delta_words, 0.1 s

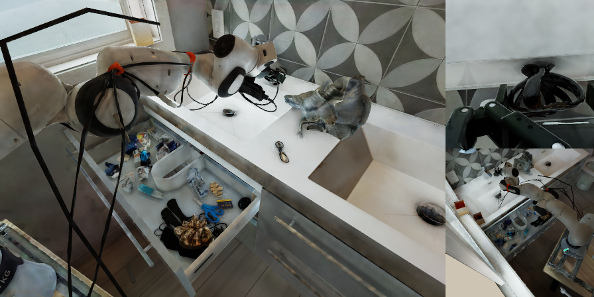R 188 404 841, 58 57 58, -68 -5 73, 82. Camera 434, -3 69 73, 100 5 0

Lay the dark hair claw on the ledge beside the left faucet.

R up 4 away 1 tipaway 0 open 1
